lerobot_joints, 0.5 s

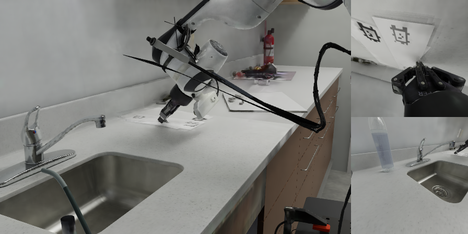R joints -49 41 31 -104 62 191 -99, 676 -366 27, 65 -22 -72, 6 97 -24, 8. Camera 119 732 336, 41 -88 -24, -91 -42 -1
{"j1.pos": -48.8, "j2.pos": 40.5, "j3.pos": 30.9, "j4.pos": -103.9, "j5.pos": 61.8, "j6.pos": 190.7, "j7.pos": -99.1, "grip.pos": 10}

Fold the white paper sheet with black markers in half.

{"j1.pos": -48.2, "j2.pos": 39.0, "j3.pos": 30.5, "j4.pos": -104.8, "j5.pos": 61.9, "j6.pos": 191.1, "j7.pos": -99.1, "grip.pos": 0}
